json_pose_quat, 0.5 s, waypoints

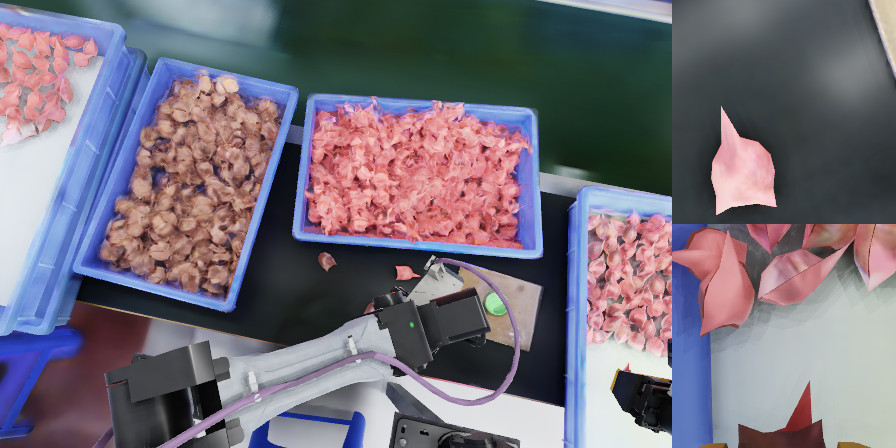R 174 -461 92, 41 13 -90, 3 -99 -13, 24. L 196 -124 67, 17 -23 -96, -42 -90 14, 49. Camera 150 1 772, 24 5 -97, 21 -98 0
{"right": {"position": [0.174, -0.461, 0.092], "rotation": [0.066, -0.975, -0.003, -0.213], "gripper": 0.024}, "left": {"position": [0.196, -0.124, 0.067], "rotation": [0.094, 0.968, -0.204, 0.109], "gripper": 0.049}}

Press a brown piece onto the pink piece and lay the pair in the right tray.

{"right": {"position": [0.158, -0.486, 0.073], "rotation": [0.042, -0.985, -0.026, -0.167], "gripper": 0.021}, "left": {"position": [0.194, -0.110, 0.057], "rotation": [0.018, 0.973, -0.213, 0.090], "gripper": 0.050}}
